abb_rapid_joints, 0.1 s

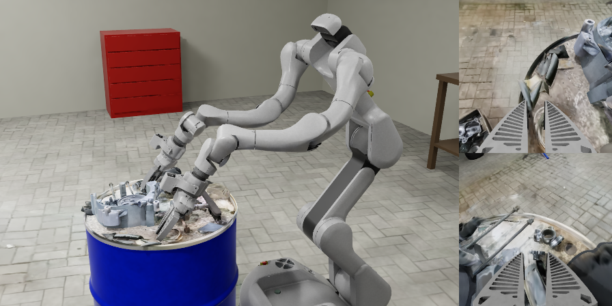R joints -21 25 11 -73 25 -37 -62, 689 -200 43, 49 -34 -81, -72 -68 -15, 43. L joints 3 31 44 -67 -67 57 20, 729 210 36, 55 -9 -83, -16 -99 0, 31. Camera 1021 1686 865, -32 -88 -34, -94 34 0
T_ROB_R: MoveAbsJ [-20.9,25.0,10.9,-72.9,25.0,-37.4,-62.4], vmax, fine, tool0;
T_ROB_R: g_MoveTo 43.2;
T_ROB_L: MoveAbsJ [2.9,31.0,43.6,-67.4,-66.5,57.0,20.4], vmax, fine, tool0;
T_ROB_L: g_MoveTo 31.4;

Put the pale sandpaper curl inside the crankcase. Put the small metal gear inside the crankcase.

T_ROB_R: MoveAbsJ [-19.0,23.9,11.7,-67.2,24.3,-33.5,-61.0], vmax, fine, tool0;
T_ROB_R: g_MoveTo 42.7;
T_ROB_L: MoveAbsJ [2.0,29.4,45.6,-63.3,-64.3,54.3,17.7], vmax, fine, tool0;
T_ROB_L: g_MoveTo 30.8;
